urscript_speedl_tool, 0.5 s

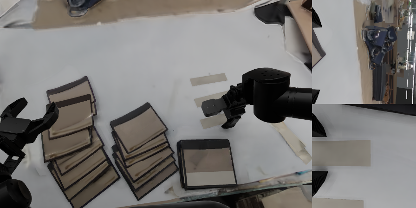R 274 715 294, 0 100 0, -28 0 96, 58. L -359 514 278, 15 25 96, 99 -2 -15, 94. Camera 720, 0 89 45, 100 0 0

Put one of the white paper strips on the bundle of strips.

speedl(in_tool([0.003, 0.002, -0.006, 0.01, 0.00, 0.00]), a=5) # right
rq_move(164) # right
speedl(in_tool([0.000, 0.000, 0.000, 0.00, 0.00, 0.00]), a=5) # left
rq_move(0) # left
